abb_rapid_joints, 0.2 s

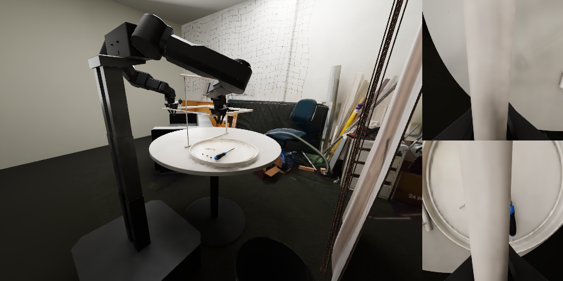R joints -55 47 84 -109 -82 -62 61, 384 -234 205, 10 1 -100, -1 -100 -1, 20. L joints 61 -48 -92 111 93 64 -52, 377 237 205, 9 0 -100, 1 -100 0, 23. Camera -384 -854 409, 71 63 -31, 67 -75 0
T_ROB_R: MoveAbsJ [-54.9,46.6,83.6,-109.3,-82.2,-61.8,60.7], vmax, fine, tool0;
T_ROB_R: g_MoveTo 20.1;
T_ROB_L: MoveAbsJ [61.2,-48.2,-91.6,110.9,92.9,63.6,-52.3], vmax, fine, tool0;
T_ROB_L: g_MoveTo 23.4;

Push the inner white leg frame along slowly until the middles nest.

T_ROB_R: MoveAbsJ [-53.5,46.9,85.9,-108.6,-81.9,-62.0,61.4], vmax, fine, tool0;
T_ROB_R: g_MoveTo 19.4;
T_ROB_L: MoveAbsJ [58.3,-47.6,-93.3,108.5,93.1,63.1,-52.0], vmax, fine, tool0;
T_ROB_L: g_MoveTo 24.1;
